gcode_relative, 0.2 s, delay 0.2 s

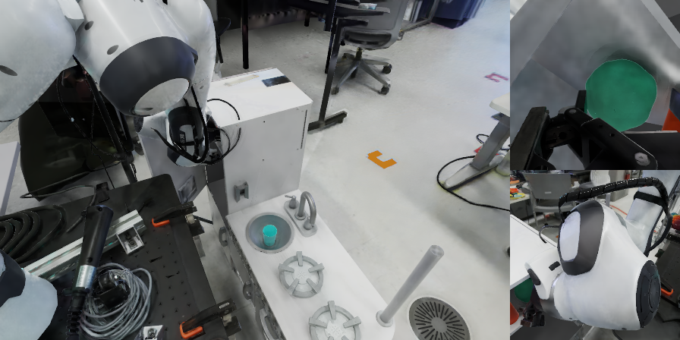R 551 412 247, 77 25 -59, -57 68 -46, 80. Camera 320 -346 865, 27 67 -70, 93 -37 0

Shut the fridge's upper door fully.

G91 G1 X-12.3 Y-3.9 Z8.8 A0.1 B0.1 C0.1 S80.2
